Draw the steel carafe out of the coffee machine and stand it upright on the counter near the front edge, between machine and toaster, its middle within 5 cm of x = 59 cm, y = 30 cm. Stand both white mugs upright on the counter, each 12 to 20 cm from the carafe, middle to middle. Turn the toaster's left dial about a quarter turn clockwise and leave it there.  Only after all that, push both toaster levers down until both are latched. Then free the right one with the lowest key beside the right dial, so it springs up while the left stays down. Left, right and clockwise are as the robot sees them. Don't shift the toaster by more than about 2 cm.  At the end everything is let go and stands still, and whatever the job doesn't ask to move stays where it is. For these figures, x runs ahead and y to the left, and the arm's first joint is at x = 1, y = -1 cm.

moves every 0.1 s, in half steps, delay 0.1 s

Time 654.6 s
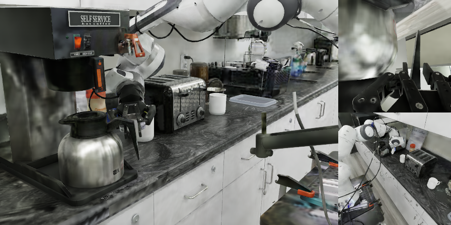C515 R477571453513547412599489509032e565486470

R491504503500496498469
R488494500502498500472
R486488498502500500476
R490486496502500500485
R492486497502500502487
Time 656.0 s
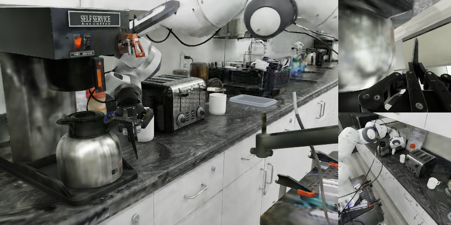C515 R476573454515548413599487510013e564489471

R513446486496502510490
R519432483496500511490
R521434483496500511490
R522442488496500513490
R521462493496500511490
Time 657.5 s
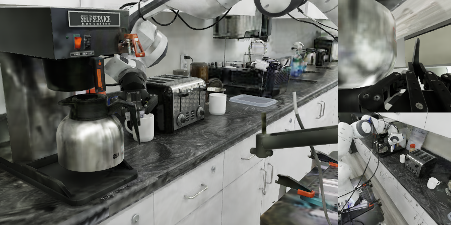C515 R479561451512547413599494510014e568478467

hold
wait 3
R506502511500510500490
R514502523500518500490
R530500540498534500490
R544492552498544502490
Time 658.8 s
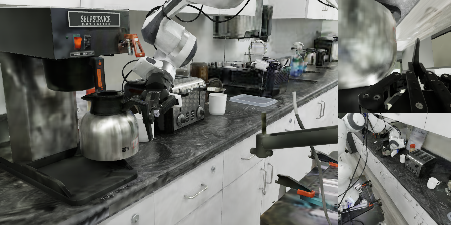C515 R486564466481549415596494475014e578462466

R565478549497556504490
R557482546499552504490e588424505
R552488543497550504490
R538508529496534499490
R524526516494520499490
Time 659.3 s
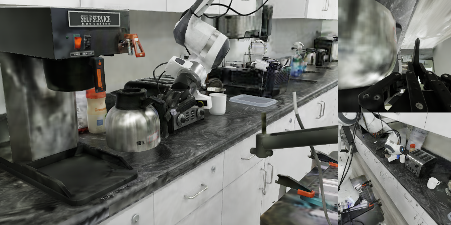C515 R497566476454549426583492444014e589451466

R507540509494508497490
R493550507494502497490
R485548508
R482540509
R478530512
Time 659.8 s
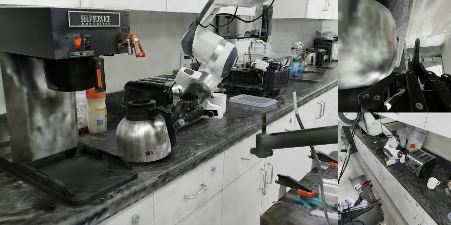C515 R502574476451548427578487439014e588452467

R475518514
R477512514
R479510515
R482508513
R484506513
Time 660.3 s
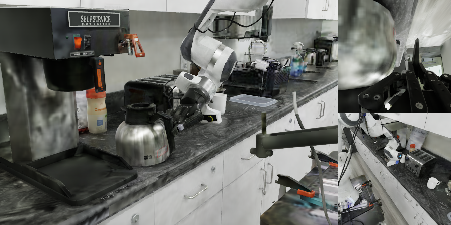C515 R501577476451548427579489439014e586454468

R484506511
R484506511
R486506512
R490504509
R495504505
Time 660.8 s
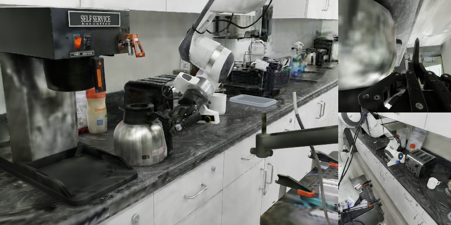C515 R499577477451547427579489440014e585455469

hold
R503502496
R505500497
R505500497
R505500497500500498524
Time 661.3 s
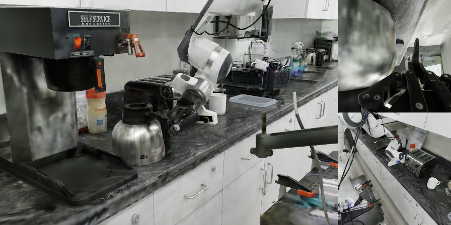C515 R498578478451547427579489440014e584456469

R505500497500500498524
R505500497500500498523
R509504497501502496514
R511508498501502496505
R511510498
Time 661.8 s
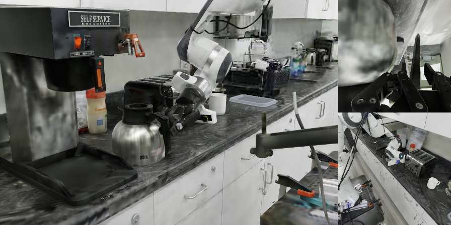C515 R497576478451546426579489440037e584456469

R518502511
R526492525
R547472559
R566450590
R590450615505508493500
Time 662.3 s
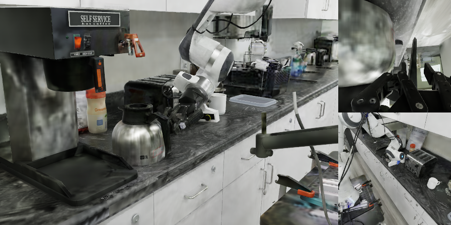C515 R502576483452548427579488440037e587454471

R607458626510514490500
R619472626513518484500
R622482618515518482500
R618492617517520481500e568460520
R614496619519520481500e564466519
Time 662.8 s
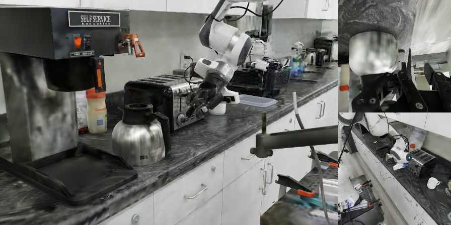C515 R523571509451558436572486432037e595449476

R604494627519520481500
R597490636519520481500
R583488646519520481500
R571486654522520479500
R562486663522520479500
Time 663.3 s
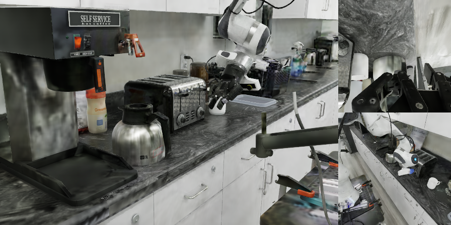C515 R542570534451571450561487422037e603446481

R557488668522520477500
R552492673522518475500
R549500679520518475500e471538550
R538504683521516473500e462550558
R529506687521516473500
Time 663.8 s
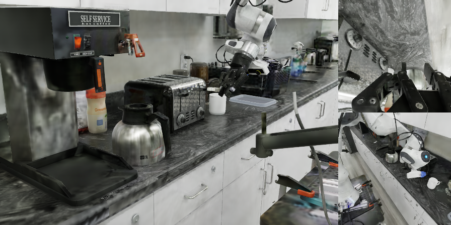C515 R554566563454582466548491413037e603448486

R517506689521516473500
R506508692521516473500
R501510689519516473500
R499512688519516473500
R498514668516512474500
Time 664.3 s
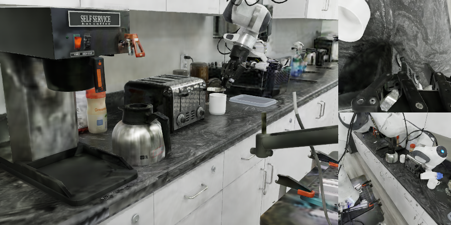C515 R558563595462591482535497406037e598457497

R497514648514510476500
R492532608509506481504e483580566
R489546575506502487500e487570555
R486554544501498492500
R487554530501498494500
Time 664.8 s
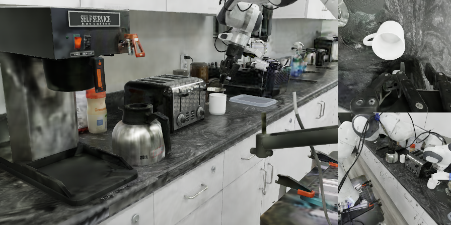C515 R560566613469595490529499404041e595468506

R484538522
R481524517
R479514515
R480510513
R482510513
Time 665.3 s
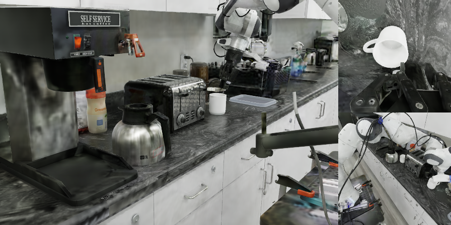C515 R560570614471595489529498404041e594471508

R484510511
R486510512
R490510509
R495506505
R497502504
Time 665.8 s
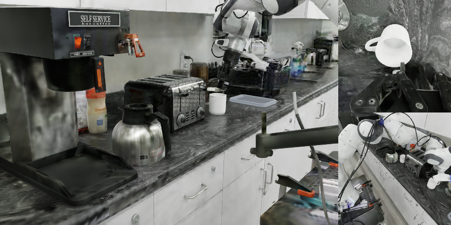C515 R558572616472595490530499405041e594473509

hold
R498496500
R498496498
R499498496
R499498496
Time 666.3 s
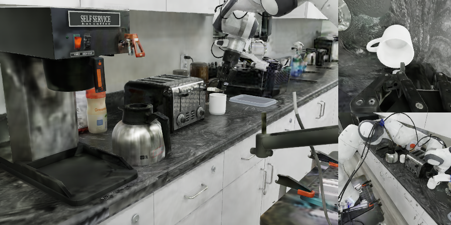C515 R558572616471595490530499405041e594473509

R501498496
R501498496
R501498496
R501498496
R501498496
R501498496
R501498496
R501498496
R501498496
R501498496
R503516496
R503536496
R502560498
R504582503
R505582509
R506574511504496499500
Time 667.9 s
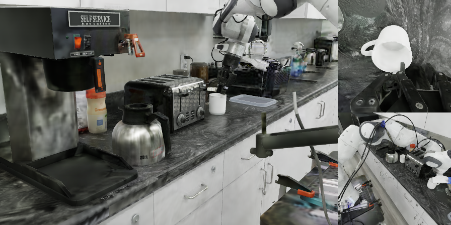C515 R558579615470595489528498404041e593475510

R506550513506496499500
R504528513506496499500
R504514513506496499487
R502508511504496501487
R502508511504496501478
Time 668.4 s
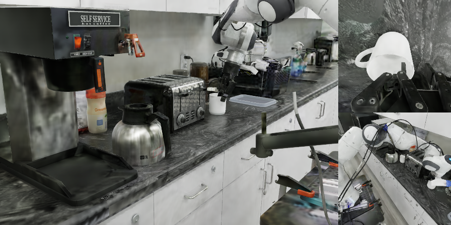C515 R558584615471595489528498404029e592478511

R502508511504496501487
R503508509504496499473
R503508507502498498482
R501508504500498498484
R500504502500498500492
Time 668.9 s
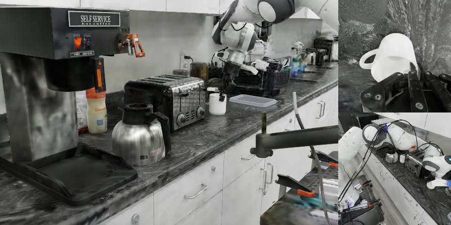C515 R559585616471595491530500405008e592478511

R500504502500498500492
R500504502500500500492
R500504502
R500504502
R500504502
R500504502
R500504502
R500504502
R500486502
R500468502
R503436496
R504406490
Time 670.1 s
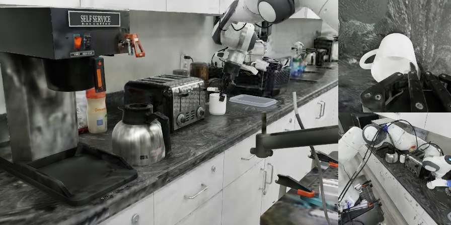C515 R559585616471595491530500405008e592478511

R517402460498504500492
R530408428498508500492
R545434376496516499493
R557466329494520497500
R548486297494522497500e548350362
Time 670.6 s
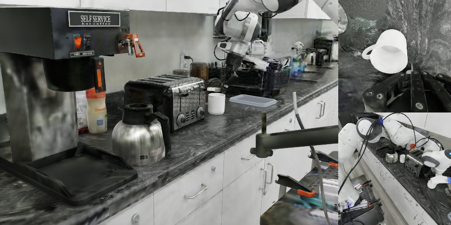C515 R562574610470595494527502404000e594468504

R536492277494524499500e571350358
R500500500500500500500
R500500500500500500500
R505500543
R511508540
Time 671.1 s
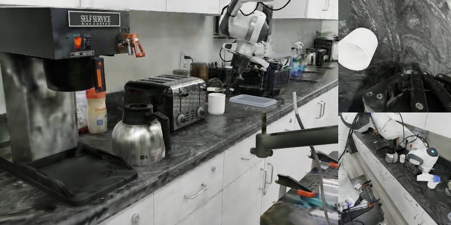C515 R563574597471596498521504402000e595456493

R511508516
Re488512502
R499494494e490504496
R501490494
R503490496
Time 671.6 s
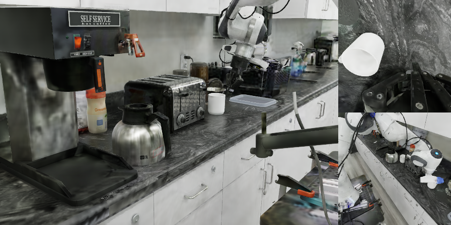C515 R564576600472596496523502403000e594460496

R503492496
R501496496
R501500496
R501502496
R503504496
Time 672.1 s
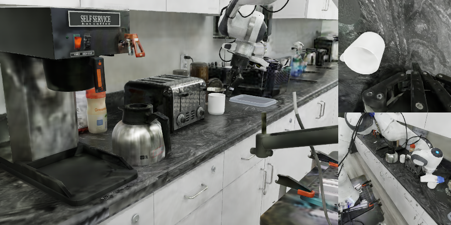C515 R564575600472596496523503403000e594460495

R503504496
R503504496
hold
hold
hold
